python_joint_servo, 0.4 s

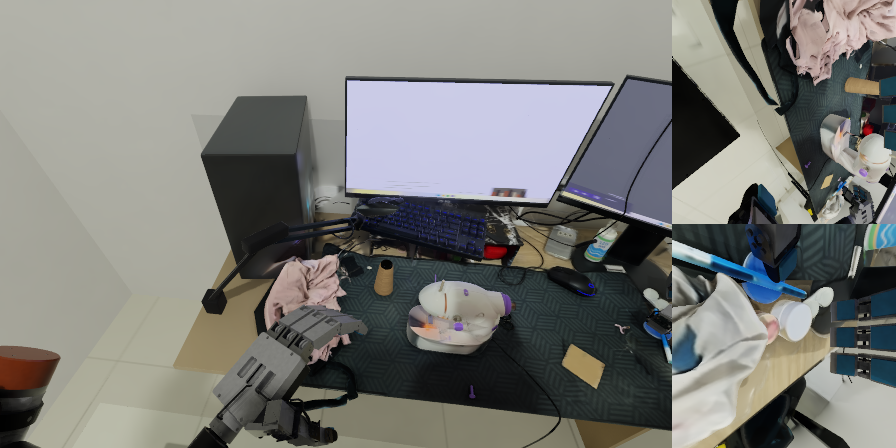R joints 122 -43 1 30 -73 -68 -17, 569 -806 54, 19 -40 -90, -49 75 -44, 60, tips -99 -57 141, -113 -132 143, -86 -147 140, -60 -165 137. L joints -121 -86 13 105 70 -70 72, 344 23 155, 0 -42 -91, 99 -10 5, 145, tips -105 36 147, -158 206 126, -127 222 126, -95 235 127. Torso joints 525. Base. Camera 128 1 743, 75 1 -66, 0 -100 -1
right.servo_j([2.134, -0.751, 0.020, 0.528, -1.272, -1.184, -0.305])
right.gripper.move(0.060)
right.move_thumb(-0.099, -0.057, 0.141)
right.move_index(-0.113, -0.132, 0.143)
right.move_middle(-0.086, -0.147, 0.140)
right.move_ring(-0.060, -0.165, 0.137)
left.servo_j([-2.110, -1.503, 0.229, 1.827, 1.219, -1.219, 1.250])
left.gripper.move(0.145)
left.move_thumb(-0.105, 0.036, 0.147)
left.move_index(-0.158, 0.206, 0.126)
left.move_middle(-0.127, 0.222, 0.126)
left.move_ring(-0.095, 0.235, 0.127)
torso.move(0.525)
base.move(0.000, 0.000, 0.000)

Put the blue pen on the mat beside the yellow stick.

right.servo_j([2.131, -0.790, -0.001, 0.454, -1.265, -1.195, -0.262])
right.gripper.move(0.090)
right.move_thumb(-0.100, -0.050, 0.144)
right.move_index(-0.129, -0.153, 0.145)
right.move_middle(-0.100, -0.169, 0.142)
right.move_ring(-0.073, -0.187, 0.139)
left.gripper.move(0.144)
left.move_thumb(-0.104, 0.036, 0.147)
left.move_ring(-0.095, 0.234, 0.127)
